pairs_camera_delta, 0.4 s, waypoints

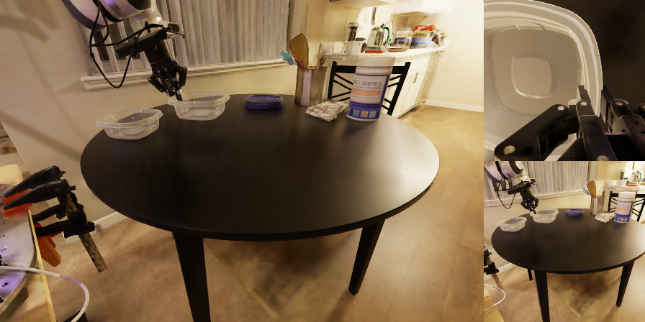R -209 -200 691, 26 87 41, -94 13 31, 15. Camera 248, -2 -88 -47

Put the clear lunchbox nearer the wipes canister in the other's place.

position x=+4 y=+27 z=+37 rotation rx=-0.1 ry=+0.1 rz=-0.3 grip=-15
